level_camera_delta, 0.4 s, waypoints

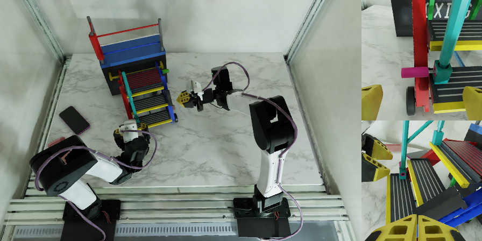R -1 798 552, -97 23 -3, -8 -19 98, 0. L -189 858 462, -18 26 95, 98 -3 20, 75. Camera 946, 0 87 50, 100 -1 0

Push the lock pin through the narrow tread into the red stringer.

R500500500500500500500 L506499519501503499501
